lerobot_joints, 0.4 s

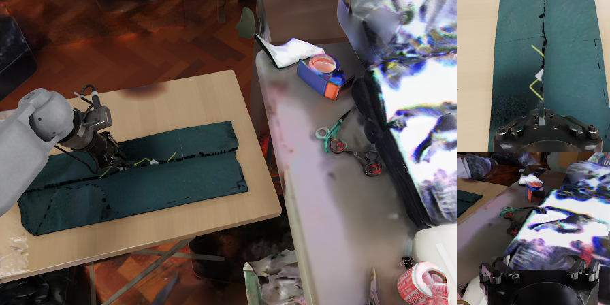R joints -106 25 93 86 36 -27 -68, 426 -565 233, 72 39 -58, 50 -86 5, 88. L joints 154 49 -110 -58 -32 20 61, 651 244 54, 17 -31 -93, -97 -21 -11, 9. Camera 115 0 940, 54 -2 -84, -3 -100 0
{"right_j1.pos": -106.1, "right_j2.pos": 24.7, "right_j3.pos": 92.7, "right_j4.pos": 86.0, "right_j5.pos": 36.3, "right_j6.pos": -26.7, "right_j7.pos": -67.8, "right_grip.pos": 100, "left_j1.pos": 153.7, "left_j2.pos": 49.4, "left_j3.pos": -109.6, "left_j4.pos": -58.2, "left_j5.pos": -32.0, "left_j6.pos": 19.8, "left_j7.pos": 61.1, "left_grip.pos": 11}

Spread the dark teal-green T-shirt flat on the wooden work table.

{"right_j1.pos": -106.1, "right_j2.pos": 24.7, "right_j3.pos": 92.7, "right_j4.pos": 86.0, "right_j5.pos": 36.3, "right_j6.pos": -26.7, "right_j7.pos": -67.8, "right_grip.pos": 100, "left_j1.pos": 146.1, "left_j2.pos": 52.5, "left_j3.pos": -106.1, "left_j4.pos": -51.7, "left_j5.pos": -33.8, "left_j6.pos": 16.7, "left_j7.pos": 66.9, "left_grip.pos": 0}
